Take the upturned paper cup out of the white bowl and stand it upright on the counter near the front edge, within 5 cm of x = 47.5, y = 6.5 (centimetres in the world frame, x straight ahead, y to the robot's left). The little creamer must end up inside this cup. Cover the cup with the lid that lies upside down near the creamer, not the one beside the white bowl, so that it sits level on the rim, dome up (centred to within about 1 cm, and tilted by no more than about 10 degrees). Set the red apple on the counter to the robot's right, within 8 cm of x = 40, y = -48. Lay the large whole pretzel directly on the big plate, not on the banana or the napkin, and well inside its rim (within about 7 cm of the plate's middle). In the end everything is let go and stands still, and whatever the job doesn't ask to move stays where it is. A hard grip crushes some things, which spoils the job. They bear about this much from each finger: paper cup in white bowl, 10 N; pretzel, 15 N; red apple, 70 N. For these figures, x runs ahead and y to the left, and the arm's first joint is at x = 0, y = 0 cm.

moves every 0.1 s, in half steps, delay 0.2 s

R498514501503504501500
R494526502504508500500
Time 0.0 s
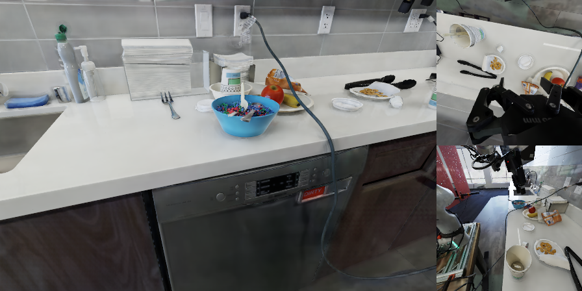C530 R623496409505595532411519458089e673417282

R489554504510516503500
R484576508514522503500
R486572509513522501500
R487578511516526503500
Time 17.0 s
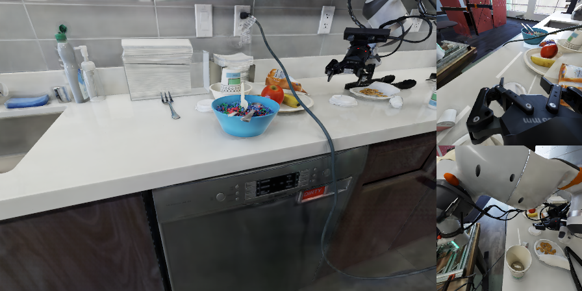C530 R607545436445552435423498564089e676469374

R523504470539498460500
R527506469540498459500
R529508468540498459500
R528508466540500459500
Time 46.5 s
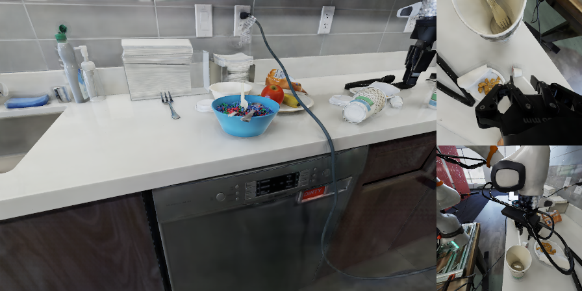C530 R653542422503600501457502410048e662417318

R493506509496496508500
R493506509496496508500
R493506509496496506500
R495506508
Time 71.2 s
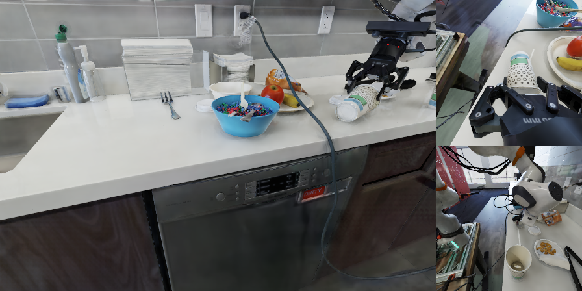C530 R605547404454579460434499575076e659424335

R496430467533502451500
R498438467536504453500
R501446468536504453500
R503454467536506453500
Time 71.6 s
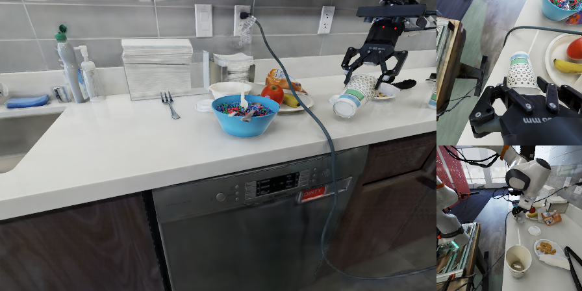C530 R600540401473593474433501574076e657419322

R502460470536506453500
R500464470538506452500
R501466474538506452500
R500468477540506451500
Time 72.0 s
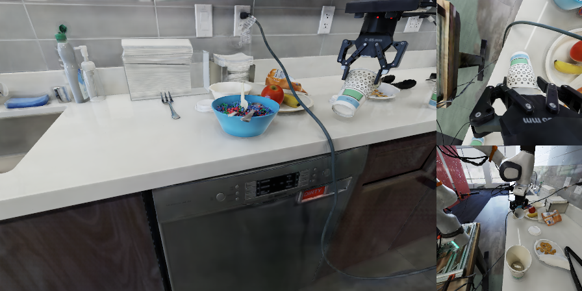C530 R596537397494599491433502574076e655417312

R501470480540508453500
R502476482540508453500
R503482484540508453500
R506486487538510454500
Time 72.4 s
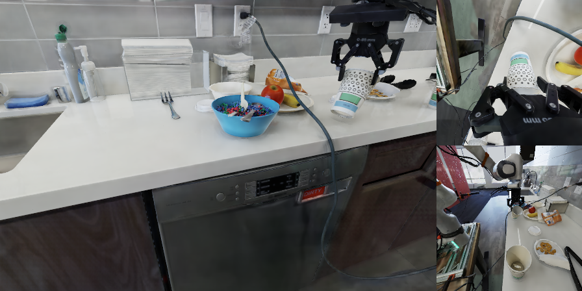C530 R591536393513599507432503574076e653416308

R507490491535510457500
R509488501531510463500
R510482511526510467500
R509478518524512472500
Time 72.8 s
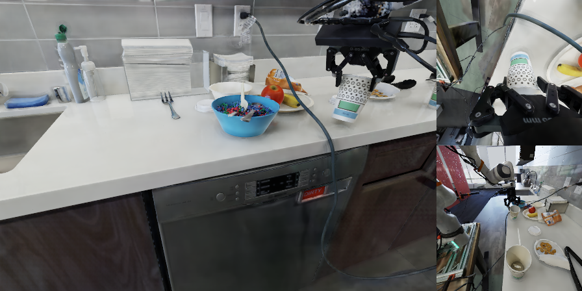C530 R588539387531592524432503573076e650417308

R508476521524512474500
R506474521523510475500
R508474521523510475500
R508474521521510477500
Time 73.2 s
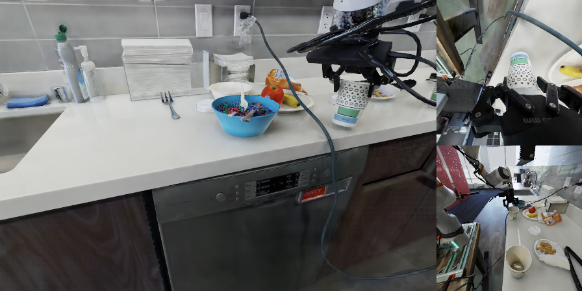C530 R586541385541585532433505574076e647419313

R511472524519510482500
R514470527516510486500
R517468530513510489500
R520468531512510491500
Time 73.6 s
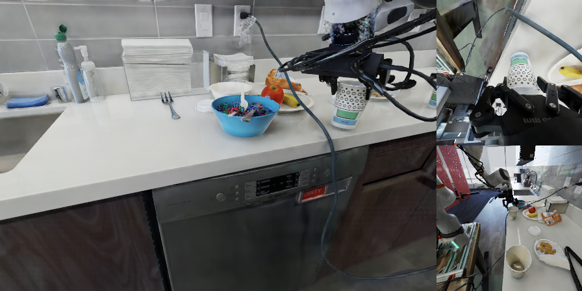C530 R585542384546581535433506574076e645420317

R520468531512510491500
R522468530512510491500
R520470527510508492500
R516476520507506495500
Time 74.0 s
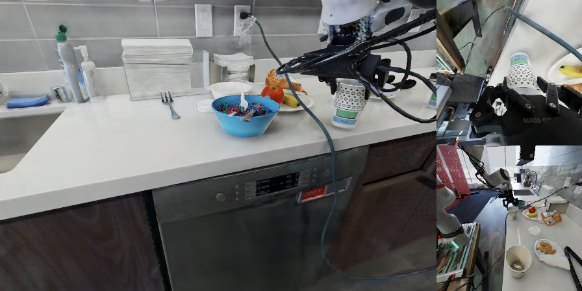C530 R585540385548580536435505576076e644420318

R513486512505504496500
R508492505
R504498500
hold
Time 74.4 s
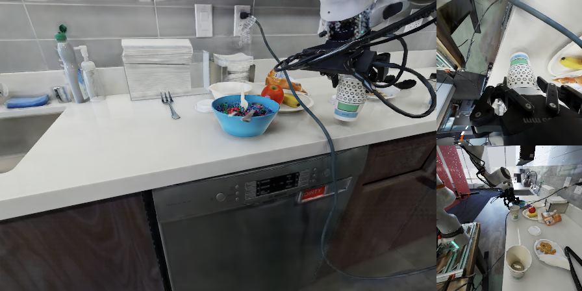C530 R587538388551577538437504578076e644420318

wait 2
R501504497
R501506497
R501514497
R501518497
R501518497
R501520497
